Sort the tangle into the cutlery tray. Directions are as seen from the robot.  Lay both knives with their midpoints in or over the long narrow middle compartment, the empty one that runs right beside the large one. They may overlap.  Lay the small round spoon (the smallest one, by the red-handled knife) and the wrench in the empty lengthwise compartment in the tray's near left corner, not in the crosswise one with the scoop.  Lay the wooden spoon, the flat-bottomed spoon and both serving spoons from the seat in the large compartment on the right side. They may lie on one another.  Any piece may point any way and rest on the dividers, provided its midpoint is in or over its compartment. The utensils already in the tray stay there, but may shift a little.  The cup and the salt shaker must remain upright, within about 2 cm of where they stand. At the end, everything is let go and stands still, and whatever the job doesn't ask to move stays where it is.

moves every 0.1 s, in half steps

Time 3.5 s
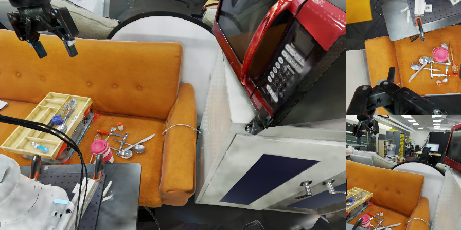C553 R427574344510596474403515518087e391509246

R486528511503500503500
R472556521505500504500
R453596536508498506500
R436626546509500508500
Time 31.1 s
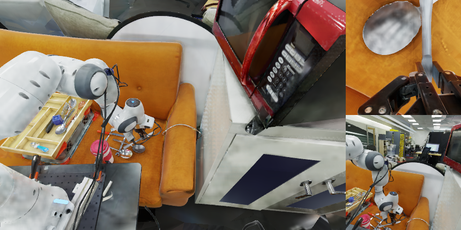C553 R451755392501600501443499582018e423592350

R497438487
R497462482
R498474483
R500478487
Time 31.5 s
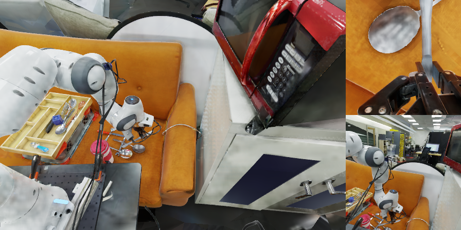C553 R451751391500600500443500582018e424587351

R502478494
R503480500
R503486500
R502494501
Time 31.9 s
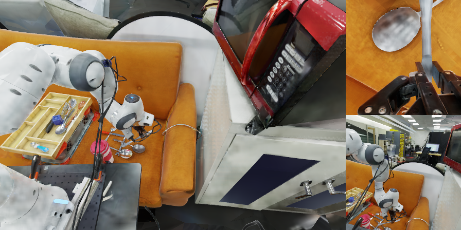C553 R451748390499600500442500582018e424584350

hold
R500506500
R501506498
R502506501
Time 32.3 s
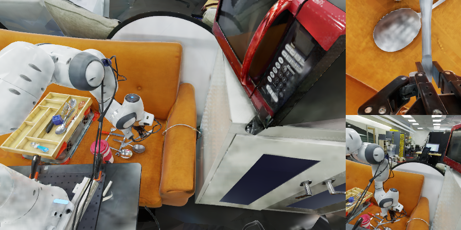C553 R451748390499600499442500581018e424583350

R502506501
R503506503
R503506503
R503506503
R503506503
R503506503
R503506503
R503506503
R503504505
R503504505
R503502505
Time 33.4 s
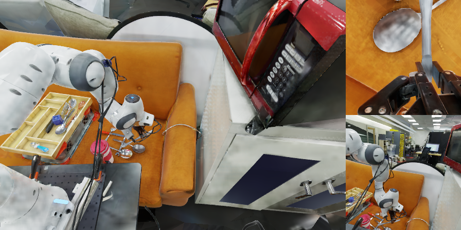C553 R451748390499600499442500581018e424584350

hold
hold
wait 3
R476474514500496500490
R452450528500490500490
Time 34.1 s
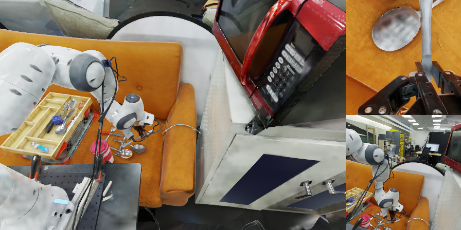C553 R451749391499600500441500581018e424584350

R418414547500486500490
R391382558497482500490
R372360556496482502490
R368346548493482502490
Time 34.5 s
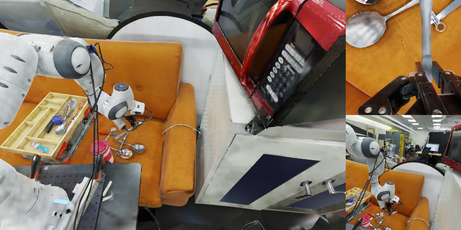C553 R436737404500600502433498574018e413575353

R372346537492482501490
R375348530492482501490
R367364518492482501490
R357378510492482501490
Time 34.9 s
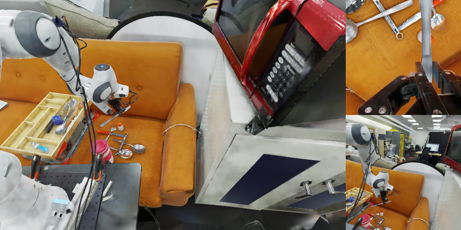C553 R416718414499600501424498566018e399560352

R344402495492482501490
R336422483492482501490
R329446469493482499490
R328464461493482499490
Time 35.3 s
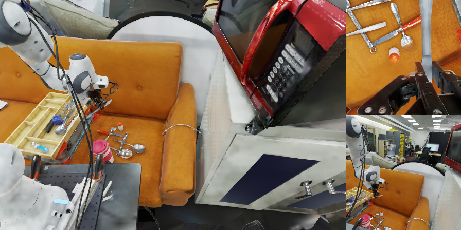C553 R390709416498600499417499556018e385553349

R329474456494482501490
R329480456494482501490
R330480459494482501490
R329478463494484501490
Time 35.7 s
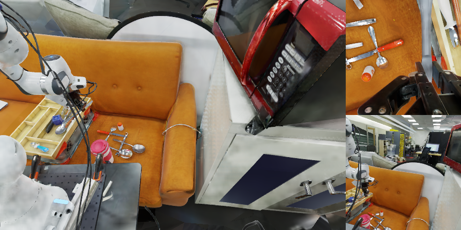C553 R363709412499600498411500546018e372552346

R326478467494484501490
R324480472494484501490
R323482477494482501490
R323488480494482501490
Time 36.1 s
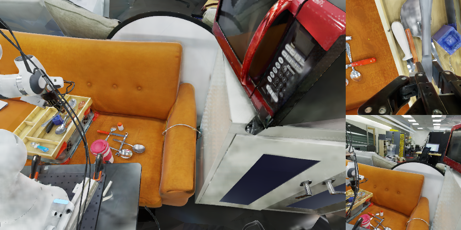C553 R336707408499600497407500536018e360553342

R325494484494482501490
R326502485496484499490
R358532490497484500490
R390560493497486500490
